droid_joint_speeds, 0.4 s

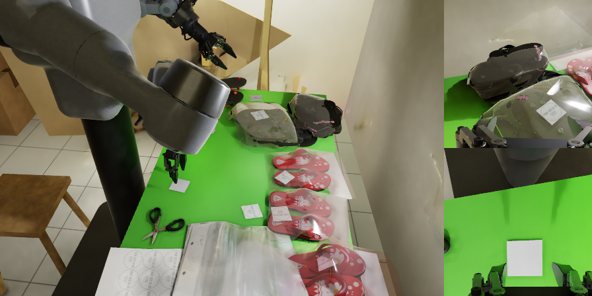R joints 13 64 -93 123 -23 -28 -66, 191 -36 44, 0 0 -100, 15 99 0, 57. L joints 118 -69 -73 -135 -24 32 31, 292 344 218, 78 -19 -59, -25 -97 -1, 89. Camera 417 -737 748, -11 76 -64, 99 14 0

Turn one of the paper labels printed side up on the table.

[-0.08, -0.01, -0.07, -0.09, -0.07, 0.03, 0.08, 0.36, 0.00, 0.00, 0.00, 0.00, 0.00, 0.00, 0.00, 0.00]
